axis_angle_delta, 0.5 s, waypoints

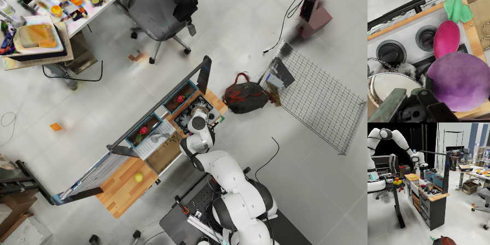R 620 -222 171, 7 -1 -100, 33 94 1, 56. Camera 509 -46 1499, 14 -12 -98, -66 -75 0

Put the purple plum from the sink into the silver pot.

position: 3.2 -7.2 -0.6; rotation: 0.04 0.33 -0.94 6.7; gripper: 1.7
